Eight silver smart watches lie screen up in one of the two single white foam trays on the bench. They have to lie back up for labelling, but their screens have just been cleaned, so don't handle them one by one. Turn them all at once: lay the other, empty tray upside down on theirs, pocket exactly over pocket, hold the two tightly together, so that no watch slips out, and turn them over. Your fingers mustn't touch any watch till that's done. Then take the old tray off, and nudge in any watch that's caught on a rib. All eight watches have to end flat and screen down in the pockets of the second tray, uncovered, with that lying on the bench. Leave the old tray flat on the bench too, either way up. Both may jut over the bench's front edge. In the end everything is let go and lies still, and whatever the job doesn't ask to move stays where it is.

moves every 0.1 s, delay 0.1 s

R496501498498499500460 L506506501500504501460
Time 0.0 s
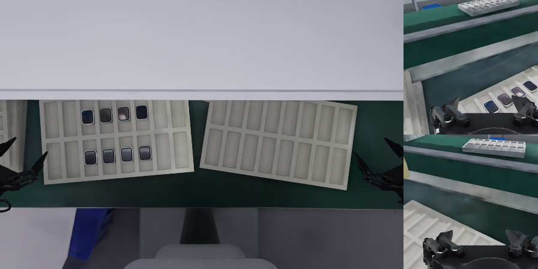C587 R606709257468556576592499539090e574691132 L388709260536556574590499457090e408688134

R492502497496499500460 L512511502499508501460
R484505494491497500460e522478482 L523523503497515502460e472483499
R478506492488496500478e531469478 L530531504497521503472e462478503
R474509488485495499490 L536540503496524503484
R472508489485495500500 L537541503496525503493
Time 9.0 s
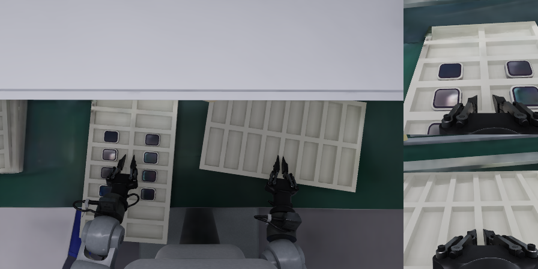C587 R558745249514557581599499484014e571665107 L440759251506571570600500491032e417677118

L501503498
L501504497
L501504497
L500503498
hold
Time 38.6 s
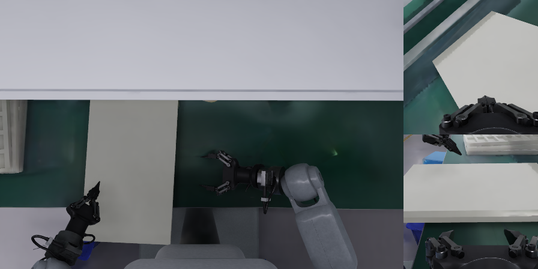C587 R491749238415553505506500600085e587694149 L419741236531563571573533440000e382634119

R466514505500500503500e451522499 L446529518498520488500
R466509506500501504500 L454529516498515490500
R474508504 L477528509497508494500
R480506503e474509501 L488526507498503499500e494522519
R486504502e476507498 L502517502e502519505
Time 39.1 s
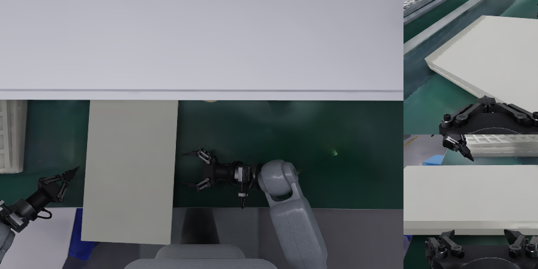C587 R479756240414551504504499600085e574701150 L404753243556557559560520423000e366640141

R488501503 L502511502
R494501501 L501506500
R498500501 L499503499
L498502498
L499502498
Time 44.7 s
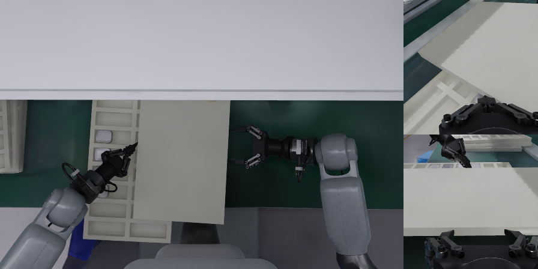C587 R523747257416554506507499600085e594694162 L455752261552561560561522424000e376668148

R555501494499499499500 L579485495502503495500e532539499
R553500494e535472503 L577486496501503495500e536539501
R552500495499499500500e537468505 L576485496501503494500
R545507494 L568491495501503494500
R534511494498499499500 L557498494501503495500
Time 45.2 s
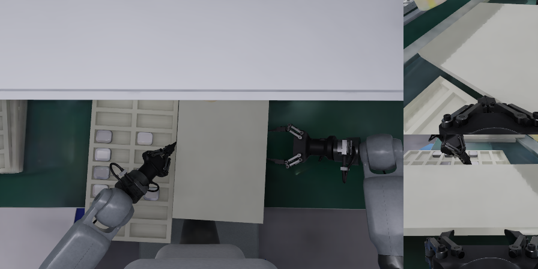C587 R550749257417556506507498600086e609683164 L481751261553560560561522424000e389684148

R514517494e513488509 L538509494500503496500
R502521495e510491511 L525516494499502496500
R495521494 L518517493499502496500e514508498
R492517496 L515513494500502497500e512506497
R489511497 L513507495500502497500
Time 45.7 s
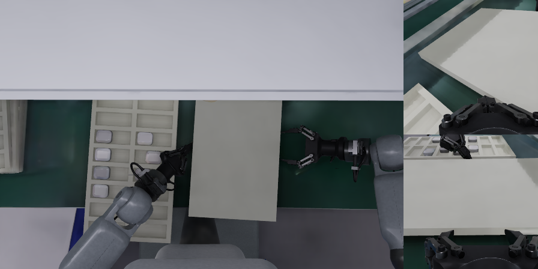C587 R559759257419558506507500600086e614679168 L491760261554559560561522424000e398691150

R488506496 L512502495500502497500
R490501497e501499502 L509496496500502497500
R492500496e503497502 L507494496500502497500
R497499496 L501490497500502497500
R502497495 L496486497500502497500
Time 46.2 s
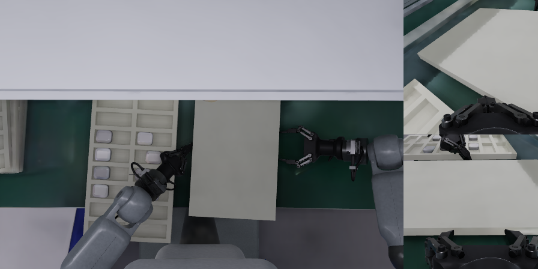C587 R559761256418557506506499600086e614679169 L490762260555559559560520423000e397690149

R510490495 L490474497
R518485496 L484466498501499499500
R519476493500499498500 L471463491501497499540
R516469489e525462489 L461463484500496498540
R512463484500499496500e531448486 L446469476500495499540
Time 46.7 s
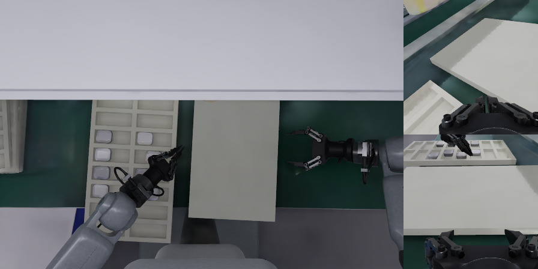C587 R564753255417556505506499600086e618674167 L481750256556558559562518424017e389680144

R512463478499499494500 L438471473500495499533e474435461
R508462477499498495500 L433475469499494499520e481429460
R507465478498499496500e519446488 L432475470499494499511
R504474483499499497500e515455493 L436478471499494500500
R503484484498498497500 L440479472499495500500
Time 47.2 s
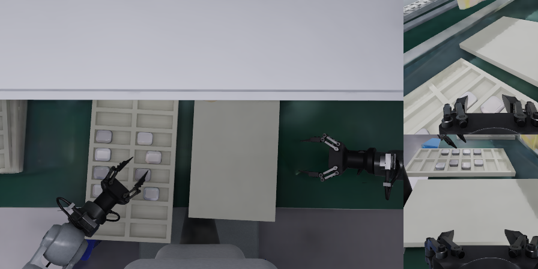C587 R568733247421561506506498600086e628651159 L446737241551557565571515431060e379648126

R500493490 L455484479499496500500
R499497496 L467489486499497500500e514475481
R499500497e505487505 L484494493e510490489
R498500498e505487506 L492499498
R500501497
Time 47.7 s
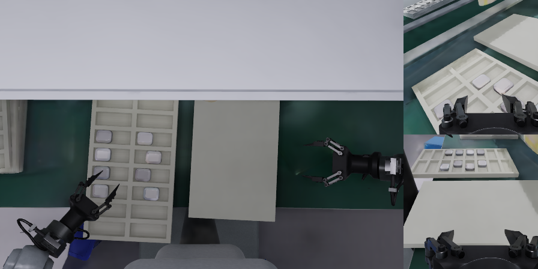C587 R569731245422562505506500600086e630644158 L432732235549557566574514434060e382633118

hold
hold
hold
hold
hold
hold
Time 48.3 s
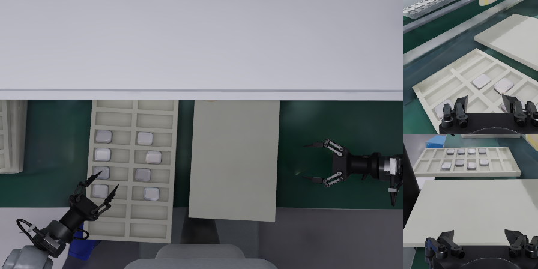C587 R569731245422562504506500600086e631643159 L432732235548557566574514434060e382633118

hold
hold
hold
hold
hold
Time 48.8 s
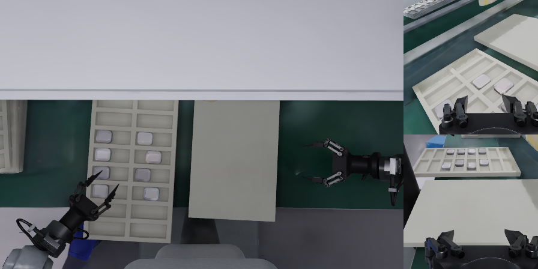C587 R569731245422562504506500600086e631643159 L432732235548557566574514434060e382633118

hold
hold
hold
hold
hold
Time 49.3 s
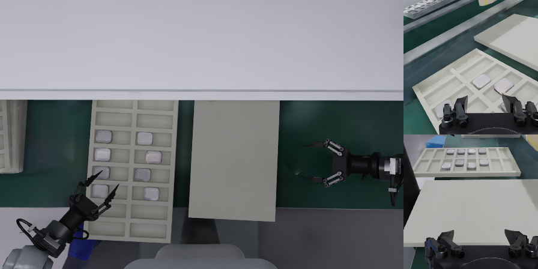C587 R569731245422562504506500600086e631643159 L432732235549557566574514434060e382633118

hold
hold
hold
hold
hold
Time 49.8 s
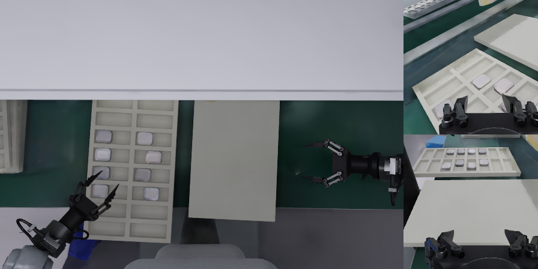C587 R569731245421562504506500600086e631643159 L432732235549557566574514434060e382633118

done
